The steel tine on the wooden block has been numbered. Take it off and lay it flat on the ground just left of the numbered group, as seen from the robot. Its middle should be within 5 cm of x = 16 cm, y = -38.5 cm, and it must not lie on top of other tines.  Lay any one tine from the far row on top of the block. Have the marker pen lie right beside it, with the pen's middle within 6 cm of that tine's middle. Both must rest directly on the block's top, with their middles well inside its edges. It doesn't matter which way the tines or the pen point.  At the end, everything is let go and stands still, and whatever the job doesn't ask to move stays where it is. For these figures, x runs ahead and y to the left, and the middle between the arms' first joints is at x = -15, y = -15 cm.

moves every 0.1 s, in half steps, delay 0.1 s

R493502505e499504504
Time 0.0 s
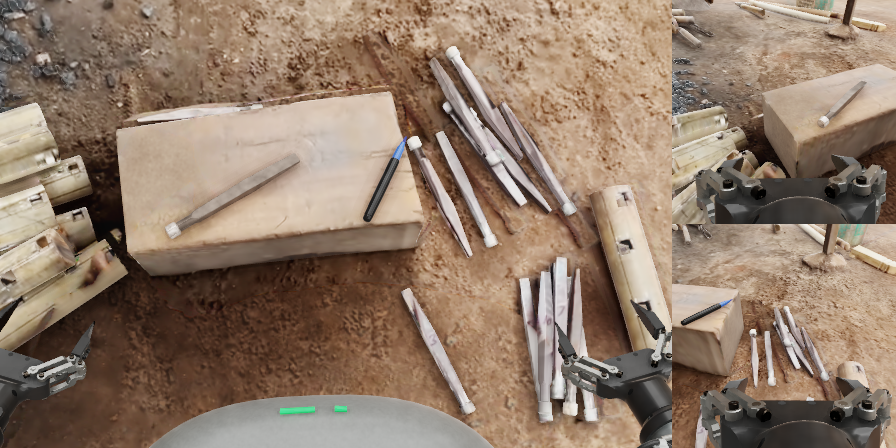C574 R578757294479557579596498527097e567687151 L415755295523557579596500472097e402675152

R473508516501494504500e498516514
R441516534505488511500e498532530
R410524550506484515500e496546546
R378528561506476517500e491556561
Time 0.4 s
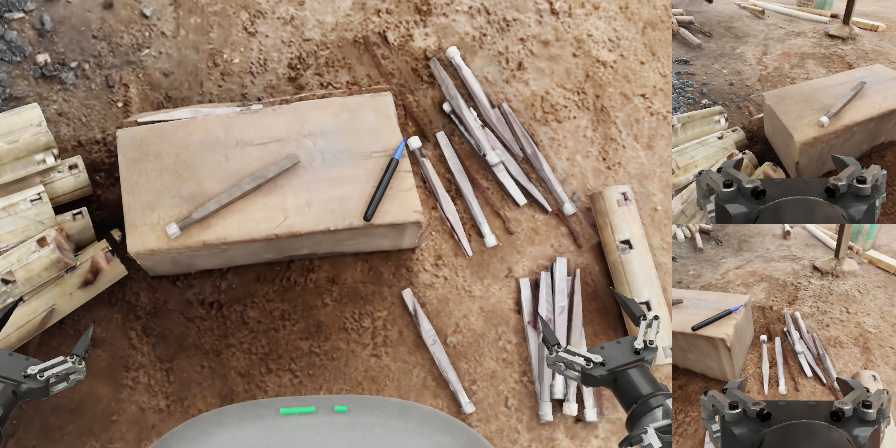C574 R570759299472555579595501532097e567692156 L415755295523557579596500472097e402675152

R346524575507468519500e491566579
R321516582509464520500e490568596
R296508582511456520500e489568609
R277498575512448516500e488564626
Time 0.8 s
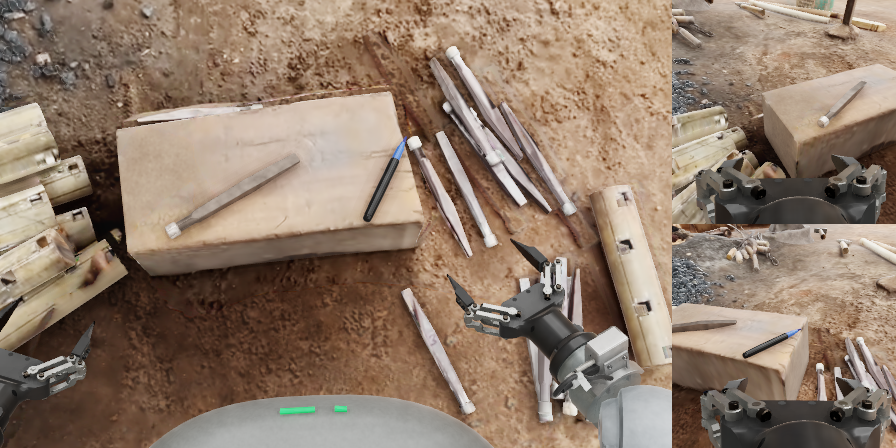C574 R539762314448545573584510553097e565704173 L415755295523557579596500472097e402675152

R270488566512442512500e488556640
R267478550515438506500e489544652
R277478533516434500500e487530660
R294482511515430492500e487516666
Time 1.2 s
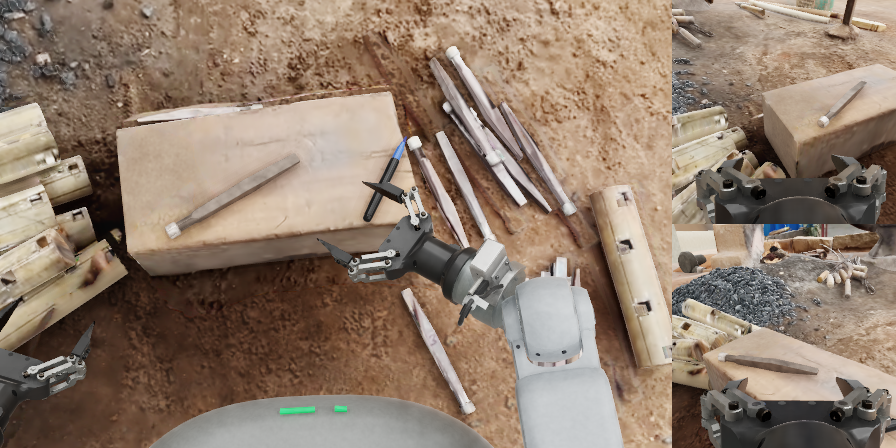C574 R493758327420534549554507584097e563714202 L415755295523557579596500472097e402675152

R324490501516430484500e486498668
R358500490516432476500e487482664
R397514487517436468500e488466658
R436522493517440464500e489454650
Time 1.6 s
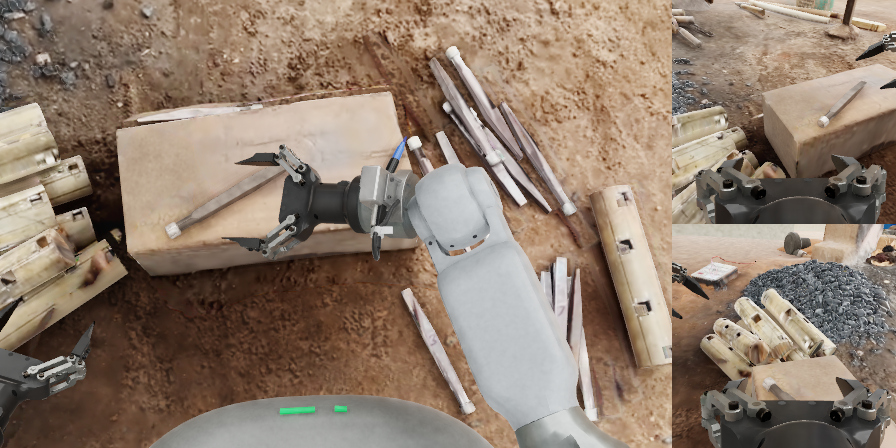C574 R461756328410542511508491599097e561713235 L415755295523557579596500472097e402675152

R475532503516446460500e489444638
R508534515514452456500e488436626
R533530527514460456500e489432609
R550524535514468458500e491434590
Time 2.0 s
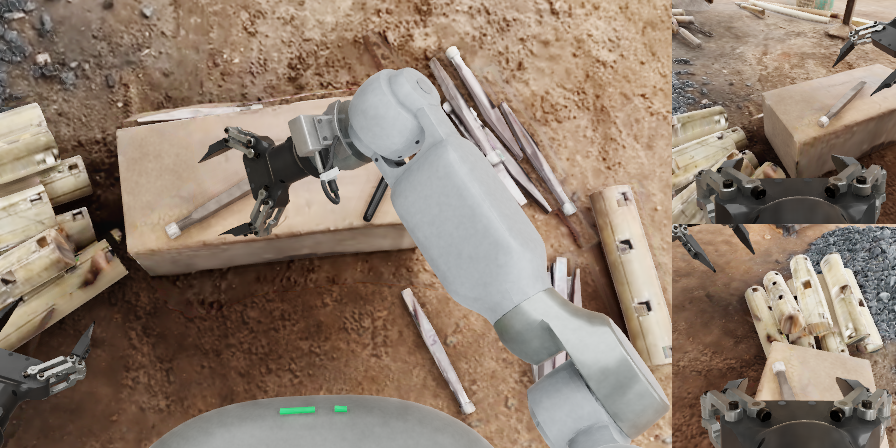C574 R457760331427567487468483593097e559702262 L415755295523557579596500472097e402675152

R559520537512474461500e494440574
R555510536508480469500e494448558
R546506531507488477500e494460540
R530504518504494484500e497478522
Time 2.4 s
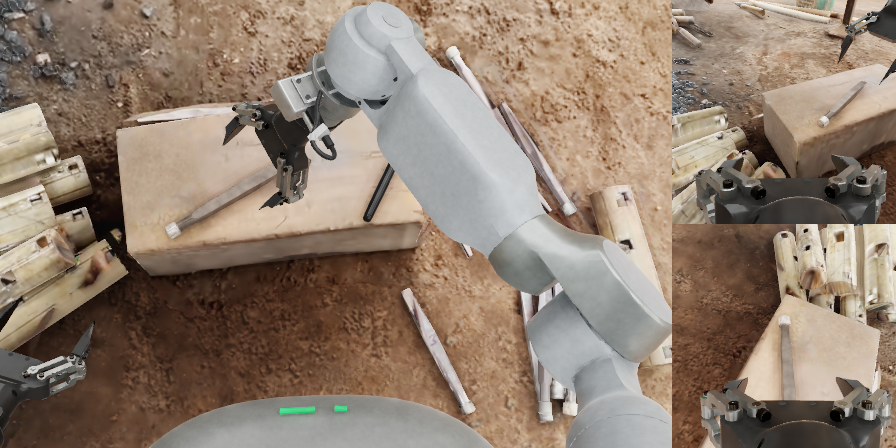C574 R468762339448583483450486585097e558691276 L415755295523557579596500472097e402675152

R514504504501496494500e497490510
R504502501
hold
hold
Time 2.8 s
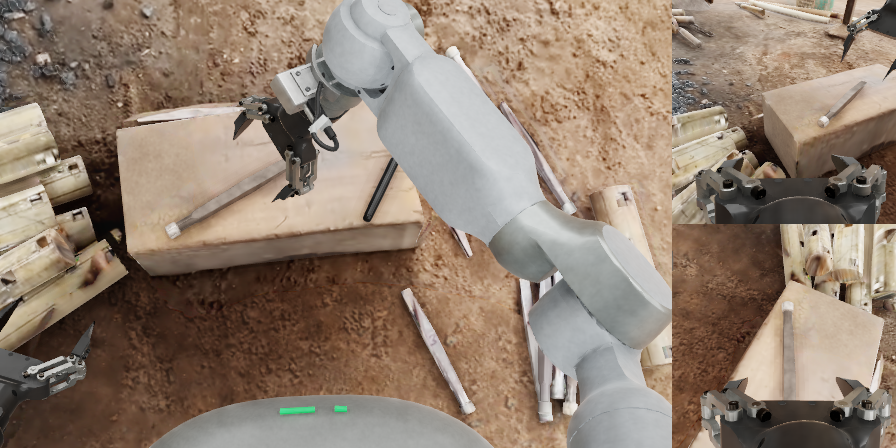C574 R471763340452586483447487584097e557689278 L415755295523557579596500472097e402675152

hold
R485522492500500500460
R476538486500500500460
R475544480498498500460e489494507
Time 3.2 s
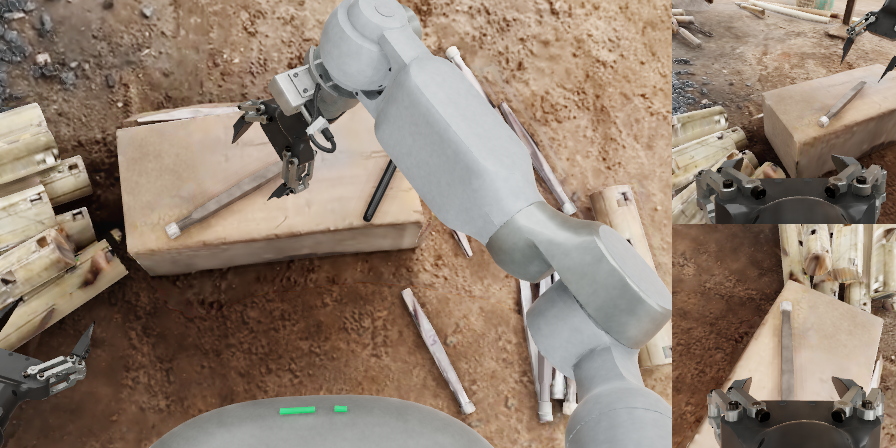C574 R469765340452586483447487584079e557689279 L415755295523557579596500472097e402675152

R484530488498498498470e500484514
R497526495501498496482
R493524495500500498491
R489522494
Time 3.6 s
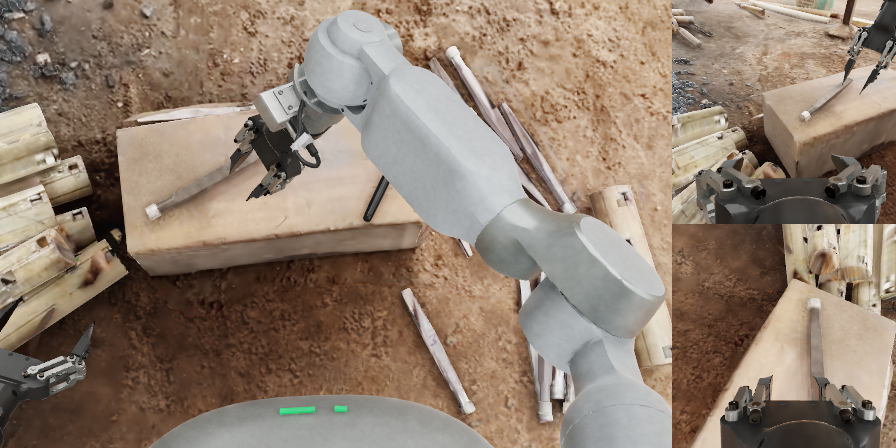C574 R466771338452586482447488584041e555688280 L415755295523557579596500472097e402675152

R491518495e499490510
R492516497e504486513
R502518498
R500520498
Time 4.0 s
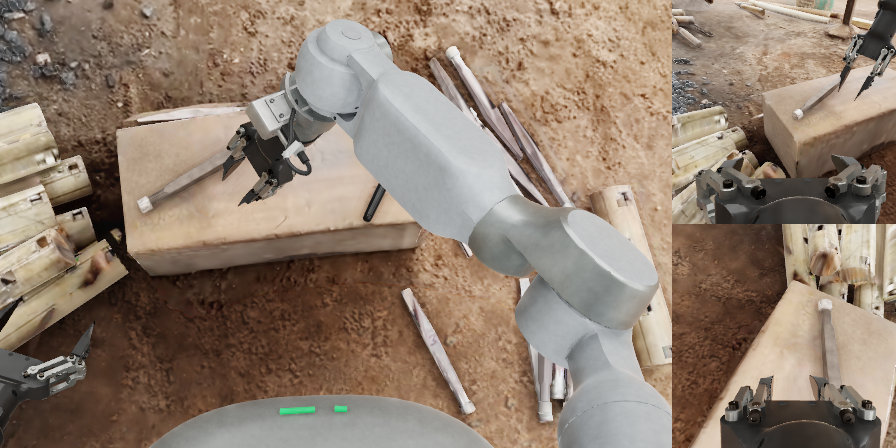C574 R463774337452586482446488584040e554686281 L415755295523557579596500472097e402675152

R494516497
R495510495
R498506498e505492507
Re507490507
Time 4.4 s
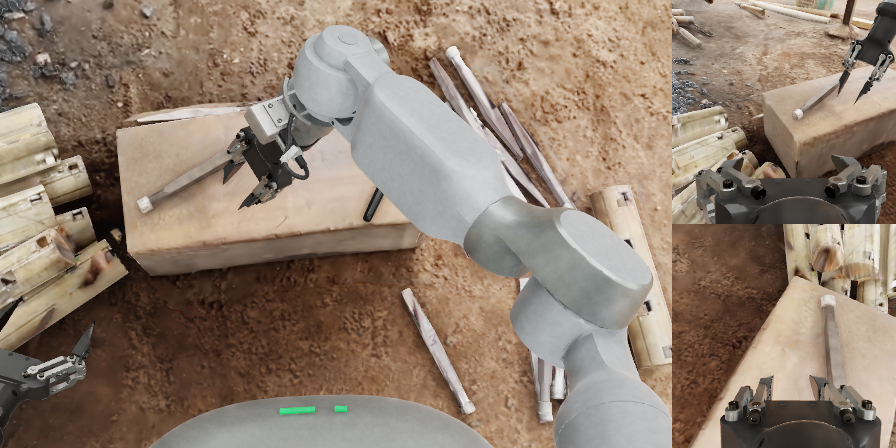C574 R462776336452586481447488584040e553686281 L415755295523557579596500472097e402675152

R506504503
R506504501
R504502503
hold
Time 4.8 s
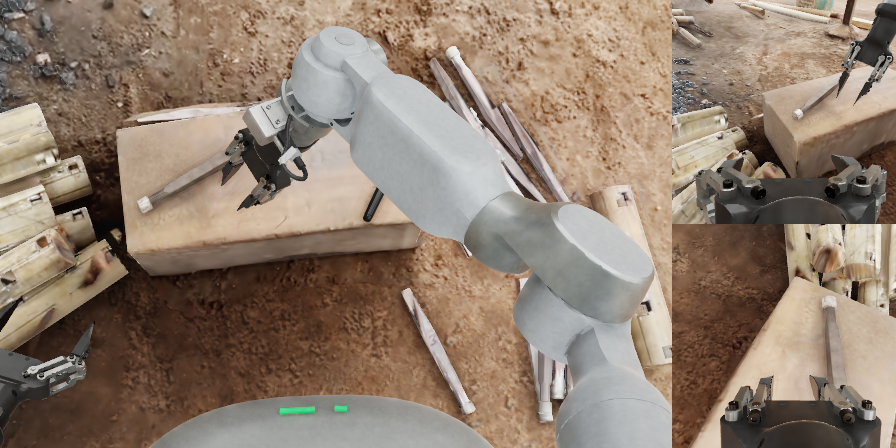C574 R463777336452586482446488583040e553685282 L415755295523557579596500472097e402675152

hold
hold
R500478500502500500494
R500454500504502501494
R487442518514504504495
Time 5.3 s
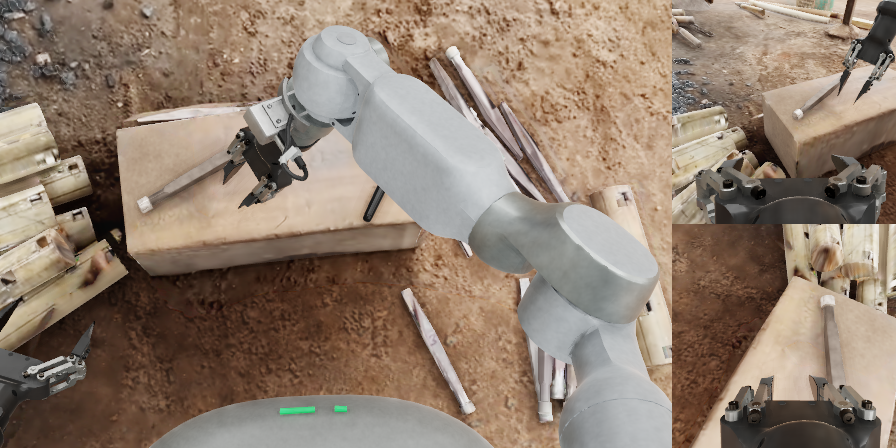C574 R463774336453586483447488584037e555685282 L415755295523557579596500472097e402675152

R476440539521506507500
R471474544519504507500e509488507
R474506539516502504500e491490509
R482526526512502502500
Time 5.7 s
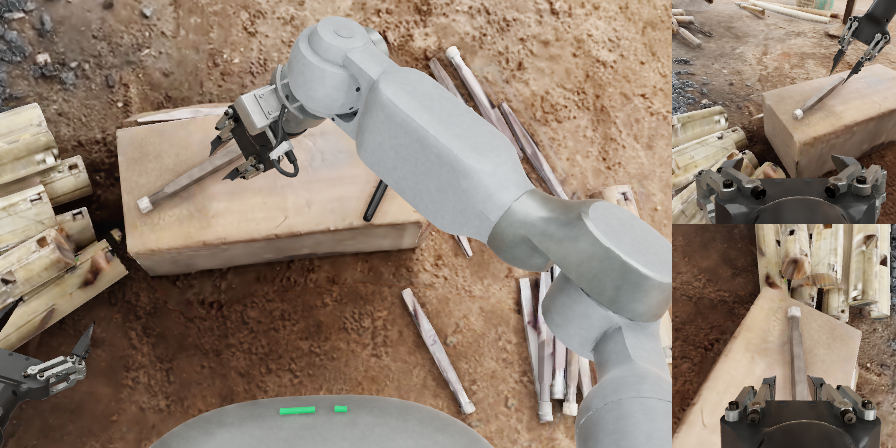C574 R459766344448585496452475584034e559684283 L415755295523557579596500472097e402675152

R484522514508502501500
R489522505
R492522499
R495520495
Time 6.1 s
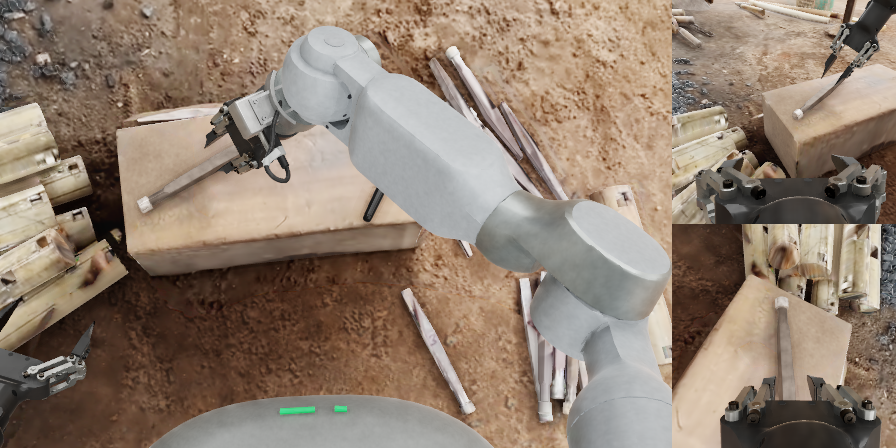C574 R456771348448585501453471583034e556684283 L415755295523557579596500472097e402675152

R495518495e493494507
R494516497e493492507
R498516498
R494514497
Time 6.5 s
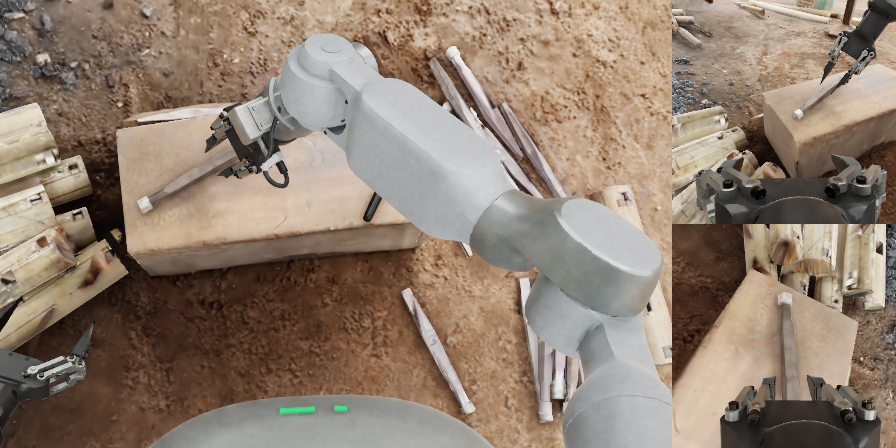C574 R456774347448585501453471583034e555684283 L415755295523557579596500472097e402675152

R494510497
R495506495
R496504497
R496502497
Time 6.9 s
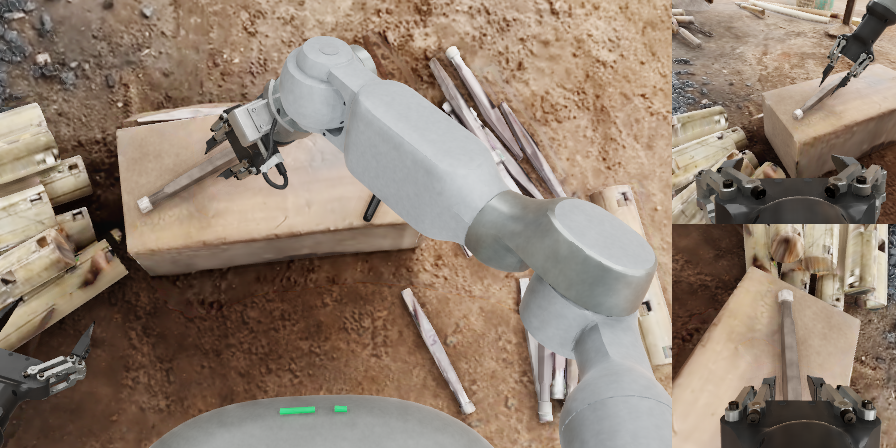C574 R456776348448585501453471583034e554684283 L415755295523557579596500472097e402675152

R496500497
R497500495
R497500495
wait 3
R498500500500498500466
R500500500500500500466
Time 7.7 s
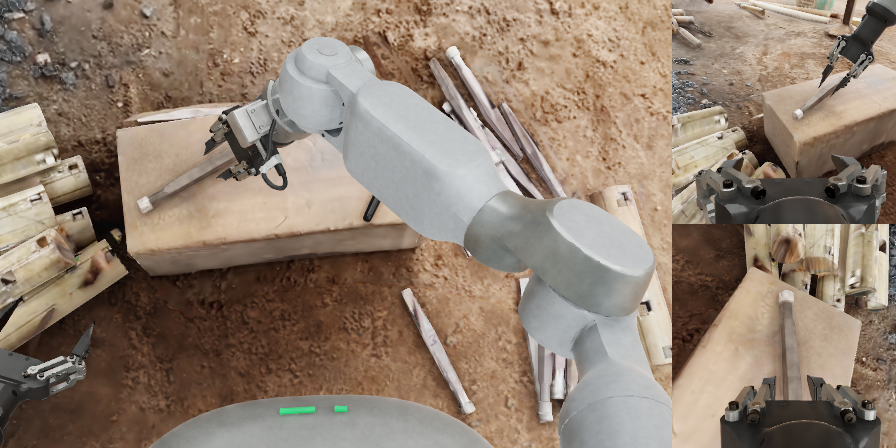C574 R455776347448585500453471583029e553684283 L415755295523557579596500472097e402675152

R502500500500500500476
R504500501500500500482
R504500501500500500482
R502500500500500500482
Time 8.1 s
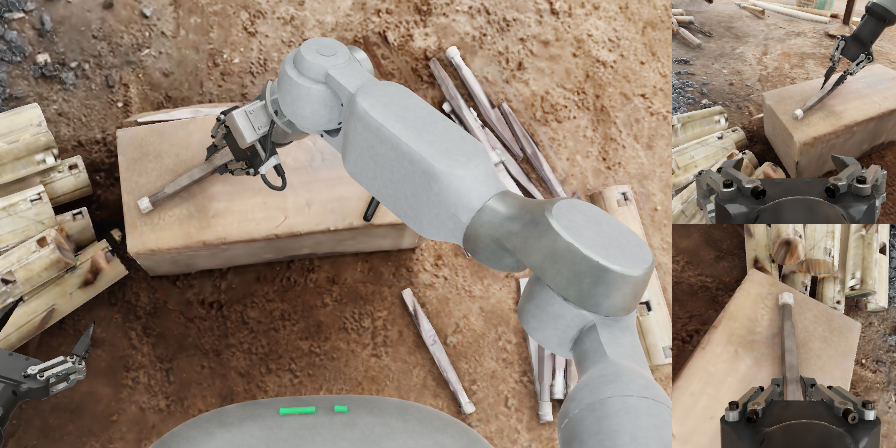C574 R455776347448585500452470583018e554684283 L415755295523557579596500472097e402675152

R502470500
R502440500
R493418507
R489410508
R491444505
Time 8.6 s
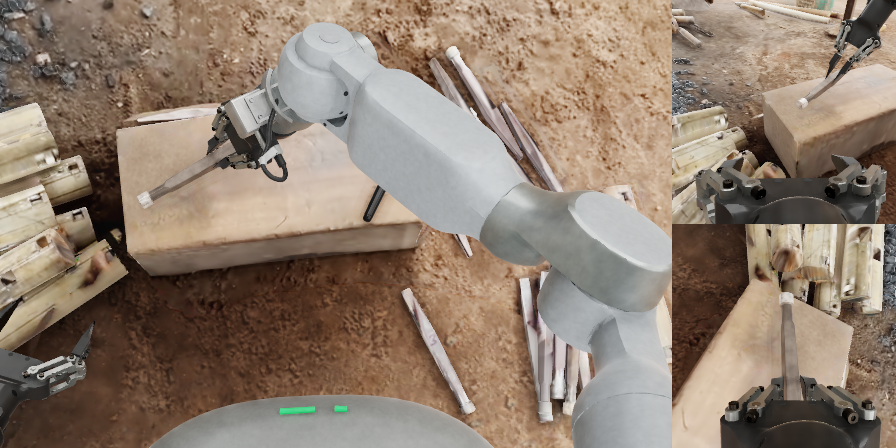C574 R456766346449586500452472583018e558682284 L415755295523557579596500472097e402675152

R493474505
R495492503
R494492501
R494492501
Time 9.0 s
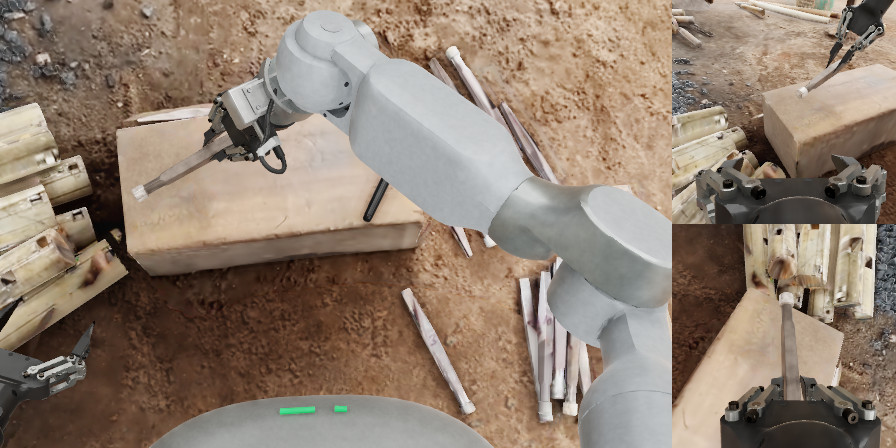C574 R456762347448586500452471583018e559680285 L415755295523557579596500472097e402675152

R496494501
R497496504
R498496502
hold
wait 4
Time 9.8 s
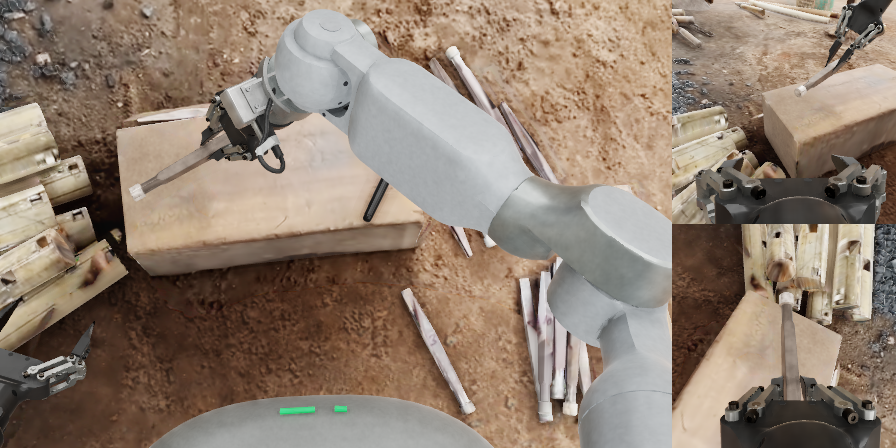C574 R455761347448585500452471583018e561681285 L415755295523557579596500472097e402675152

hold
R526500486498508500490
R551502471498514502490
R546506474498510502490
R548504473498516502490
R551496467497524504490
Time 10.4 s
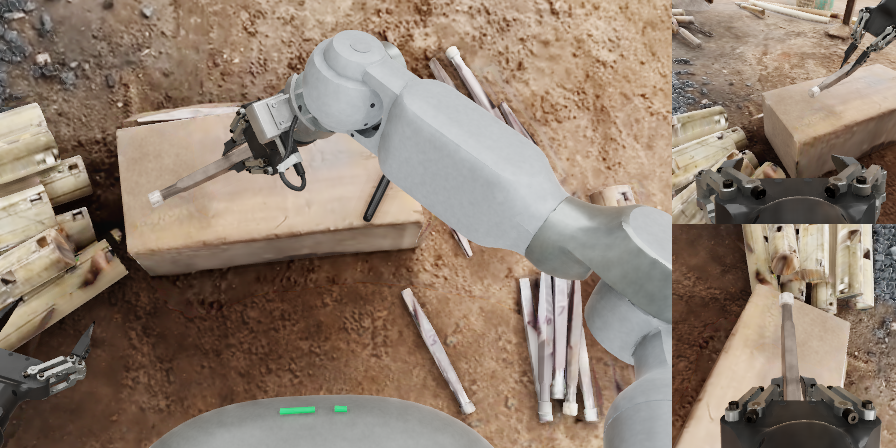C574 R463761343447585504460471587018e570683280 L415755295523557579596500472097e402675152

R558502460497524504490
R560502464497524504490
R560498464497526504490
R555500465497524504490
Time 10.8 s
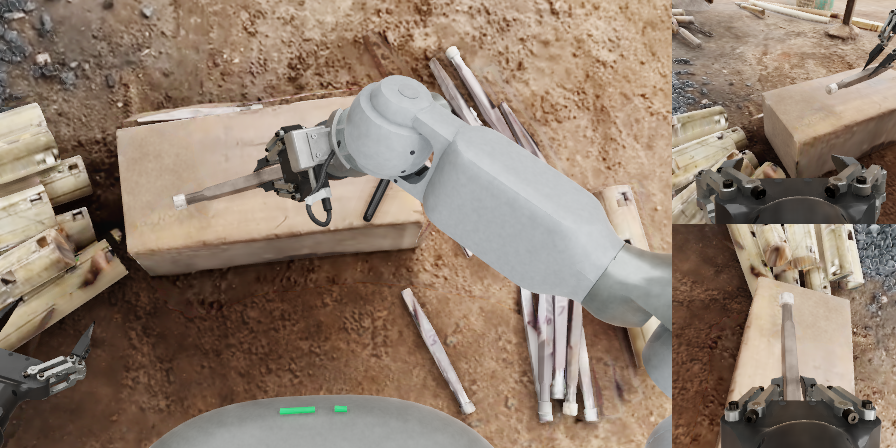C574 R474761337447584512478472594018e583687270 L415755295523557579596500472097e402675152

R558500464497524504490
R562498464497526506490
R555500465497524504490
R557500466497524504490
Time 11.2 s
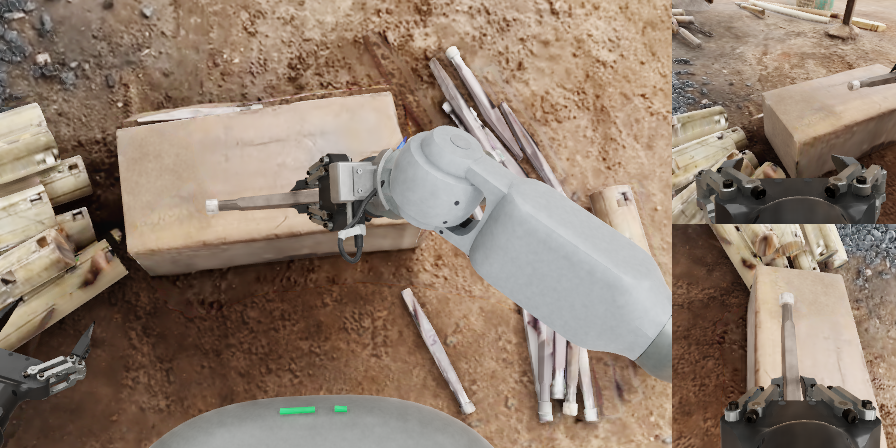C574 R486762330447583520497474597018e595690257 L415755295523557579596500472097e402675152

R558496464497526506490
R557500466497524504490
R557500466500524502490
R560498464499528504490
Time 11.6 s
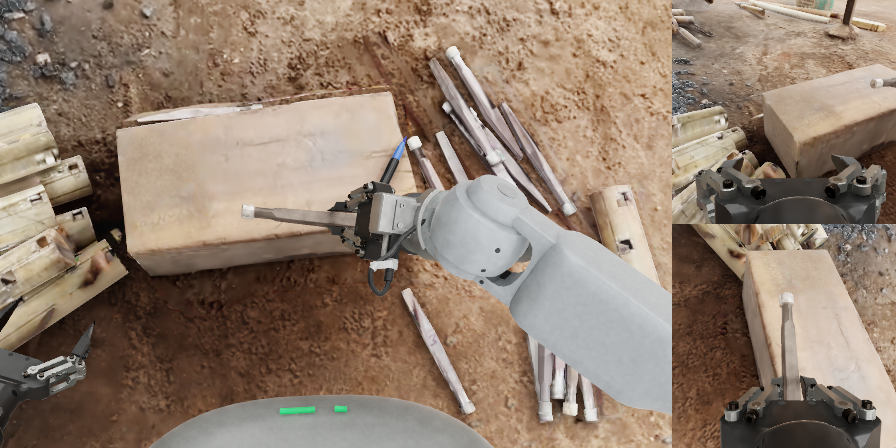C574 R497762324450581529515476596018e604690243 L415755295523557579596500472097e402675152

R556500463497524504490
R555498465498524502490
R559496466500528502490
R558502464498524500490e568414508
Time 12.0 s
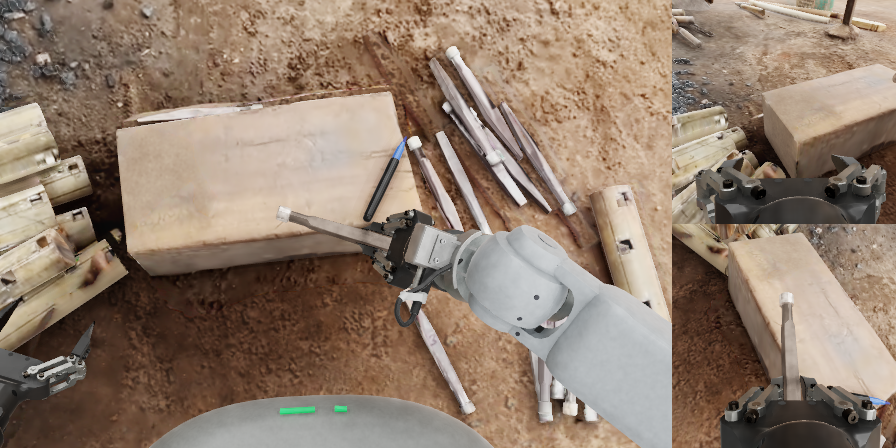C574 R508761318453580538535478591018e611688231 L415755295523557579596500472097e402675152

R563510456497520495490e551432493
R564510450496524497490
R553508455496524499490
R552506463496524501490
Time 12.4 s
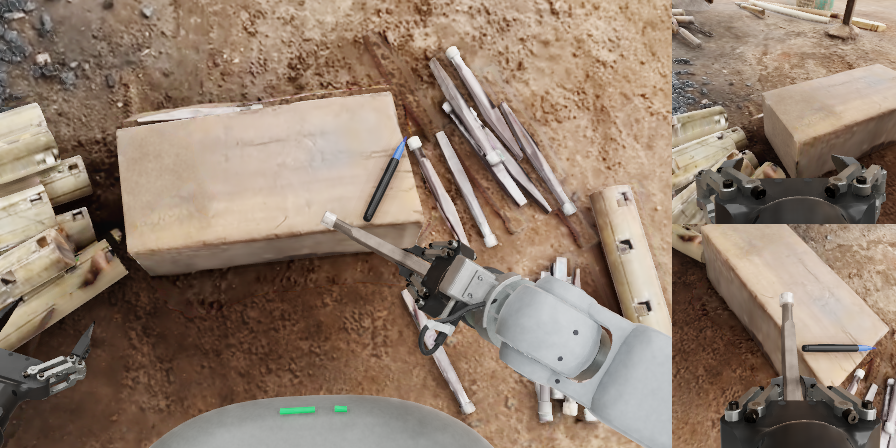C574 R521762310461581544552479583018e621676227 L415755295523557579596500472097e402675152

R559506466498528502490
R555510465498524500490
R551516469496524499490e517470482
R553522469496528499490e516470490
